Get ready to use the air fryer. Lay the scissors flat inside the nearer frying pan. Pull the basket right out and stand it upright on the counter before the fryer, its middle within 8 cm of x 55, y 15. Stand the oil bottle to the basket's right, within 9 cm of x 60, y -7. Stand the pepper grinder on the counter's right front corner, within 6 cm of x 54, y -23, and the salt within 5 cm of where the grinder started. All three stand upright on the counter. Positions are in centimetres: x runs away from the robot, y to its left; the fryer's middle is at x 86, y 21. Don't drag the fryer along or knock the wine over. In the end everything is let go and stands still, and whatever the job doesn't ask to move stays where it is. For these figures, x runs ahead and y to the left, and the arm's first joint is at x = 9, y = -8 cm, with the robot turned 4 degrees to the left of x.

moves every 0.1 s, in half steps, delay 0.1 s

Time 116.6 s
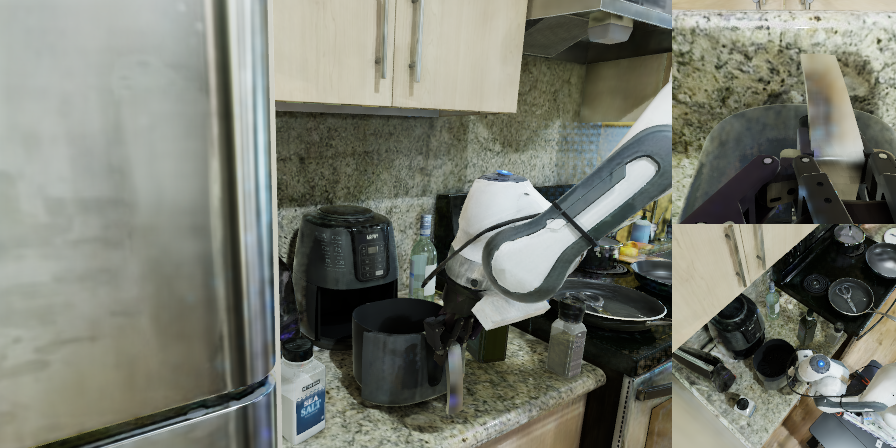C513 R552602417489597519412499452031e632478335

R533502469494500493490
R530502474494500493490
R529500479494500493490
R527500479494500495490
R527500479494500495490
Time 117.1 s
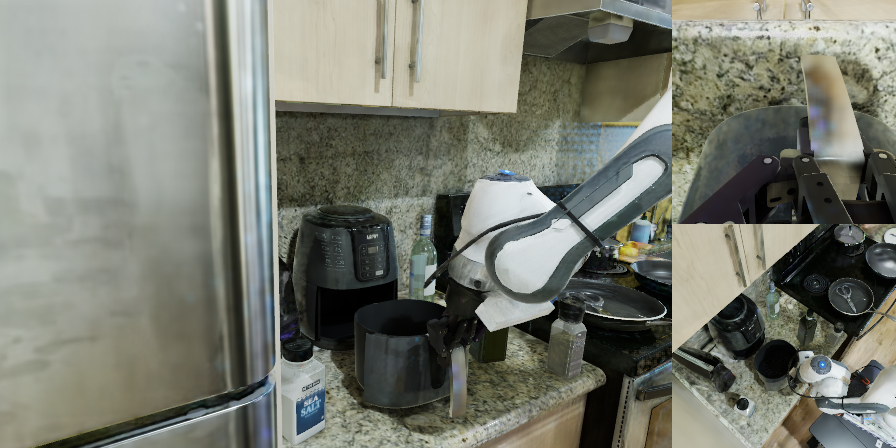C513 R553602416490598519412500453031e633479333

R527500479494500495490
R524500482496498495490
R517500489
R511500495
hold
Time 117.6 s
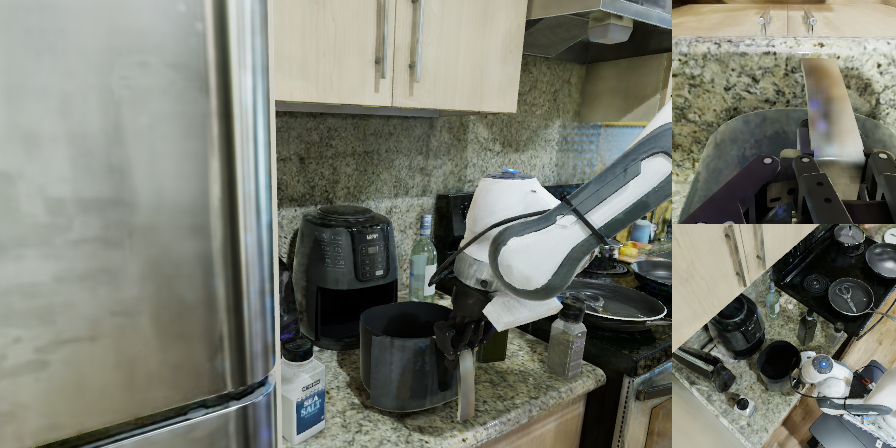C513 R556602413492598516412500452032e634479330

hold
R497502503
R495502504
R495502504
R495502504
R495502504
R495502504
R495502504
R495502504
R495502504500500500538
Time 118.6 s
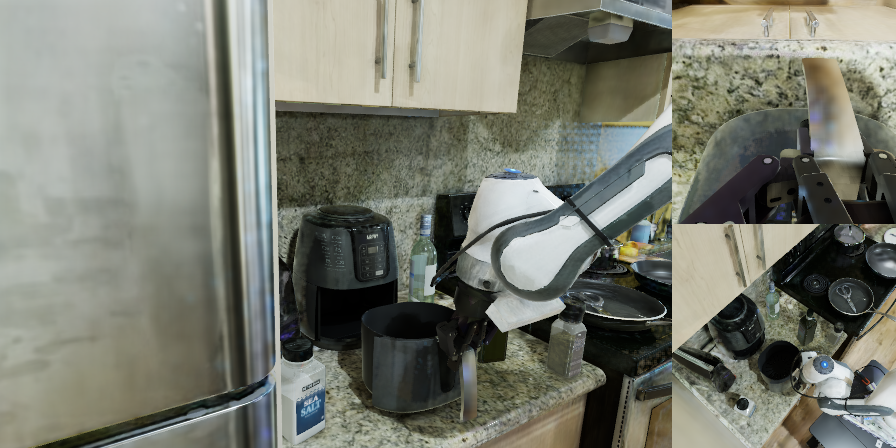C513 R557602413492598516412501452031e635479329

R495500504500500500538
R495500504500500500538
R497500505501502502531
R498500507499502502522
R498500507499502502513
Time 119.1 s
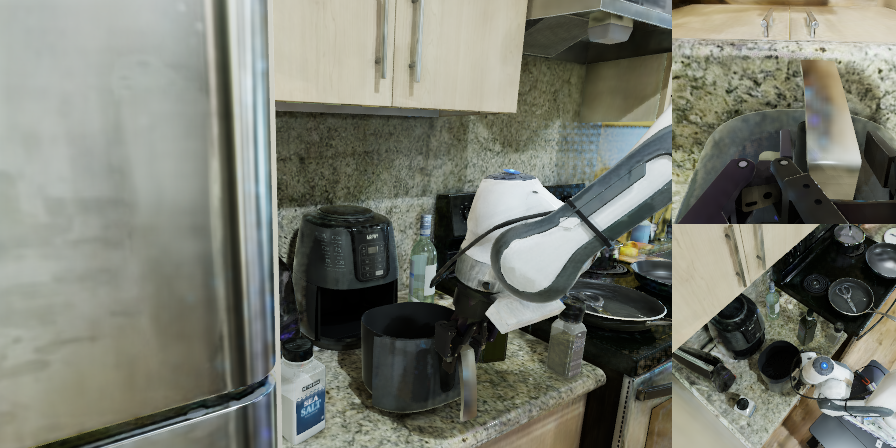C513 R556602412492598517413501451060e635479329

R498500507
R497500505
R497498505
R497498503
hold
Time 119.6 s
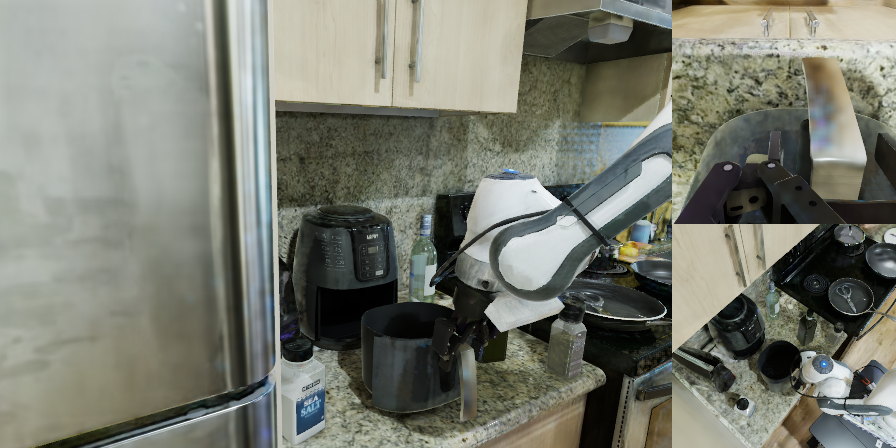C513 R556602413492598516412501452069e634479330

hold
hold
R499500496
R500482494
R502464491
R504426486500500500509
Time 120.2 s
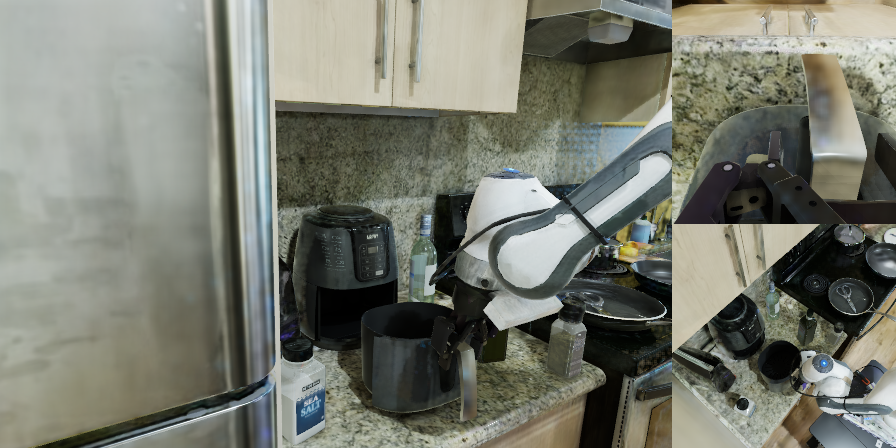C513 R556601414491598516412500452069e636480329

R511394480499500498509
R515372475501500498514
R521362471501500498506
R523384470501500498508
R523408472
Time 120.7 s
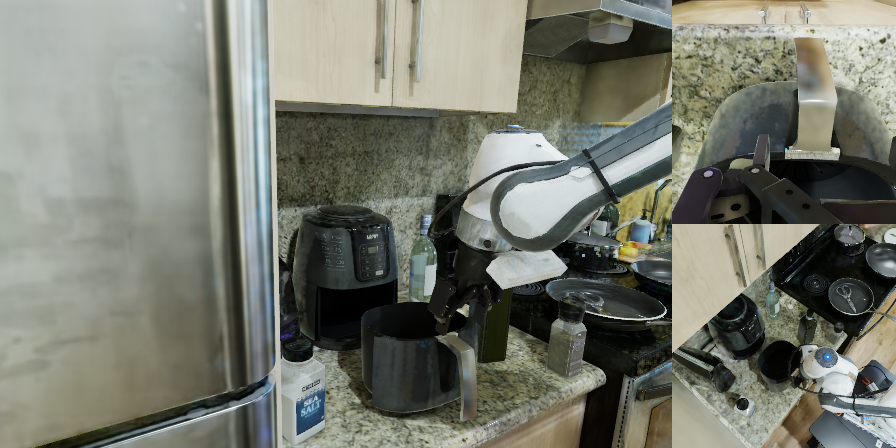C513 R555581413490598517412499452085e642482321

R520446477
R518474482
R514490485
R513496488
R510496491
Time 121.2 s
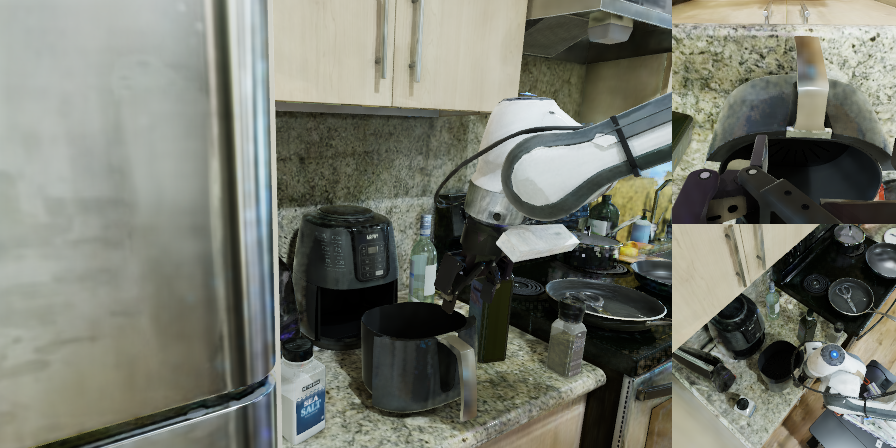C513 R557575411491598517412500452088e646484315

R507494494
R503496495
R501498498
hold
hold
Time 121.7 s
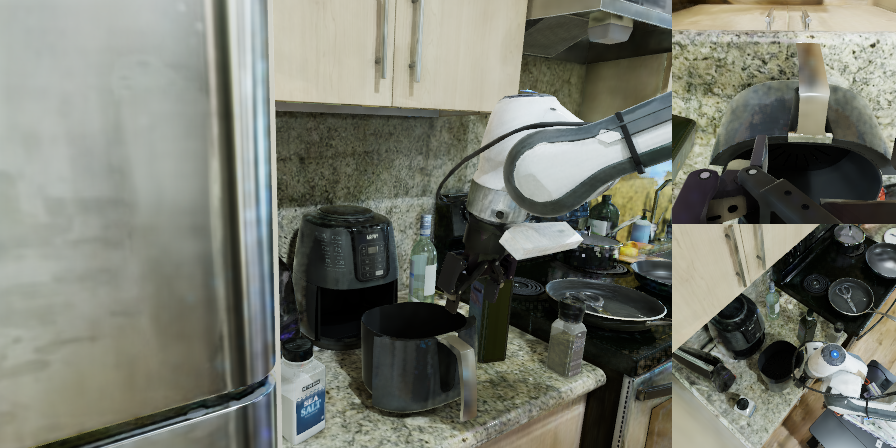C513 R558574410491598516412500452088e646485315

hold
hold
hold
hold
hold
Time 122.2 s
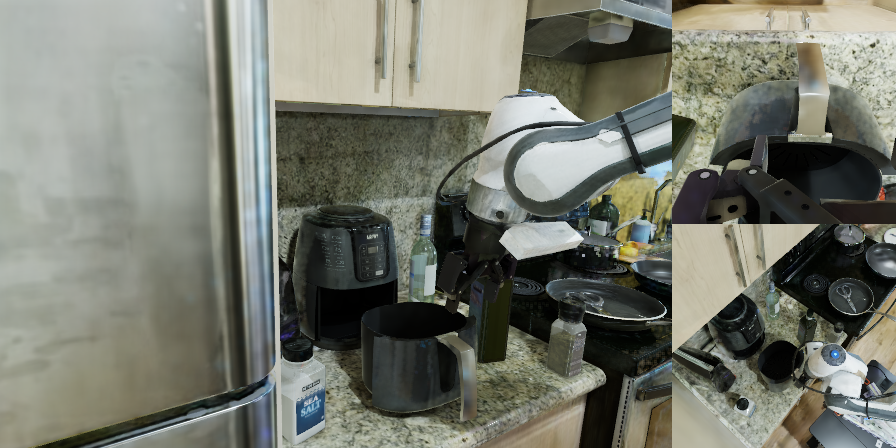C513 R558574410491598516412500452088e646485315

hold
hold
hold
hold
hold
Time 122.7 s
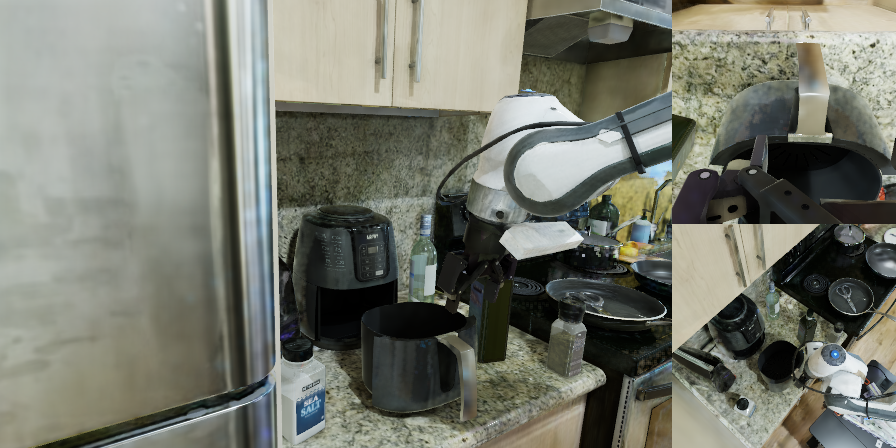C513 R558574410492598516412500452088e646485315

hold
hold
hold
hold
hold
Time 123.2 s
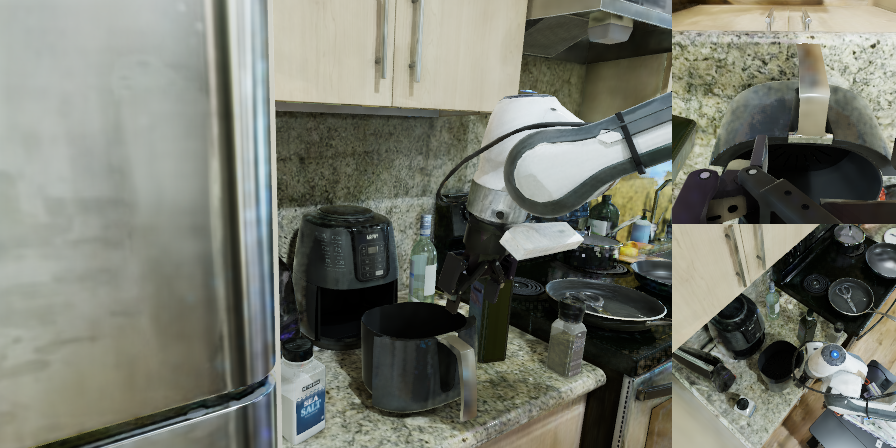C513 R558575410492598516412500452088e646485315

done
